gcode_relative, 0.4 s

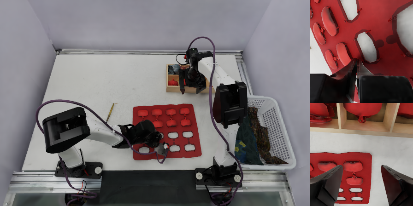R 400 -184 86, 19 3 -98, 11 -99 -1, 65. L 199 -16 17, 38 -60 -70, -70 31 -65, 0. Camera -184 -25 944, 51 1 -86, 5 -100 1

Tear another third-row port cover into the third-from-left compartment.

T1 G91 G1 X-36.3 Y43.7 Z-11.9 A0.2 B3.3 C0.8 S64.5
T2 G91 G1 X-0.3 Y0.8 Z-0.4 A-0.1 B-0.2 C0.0 S0.0
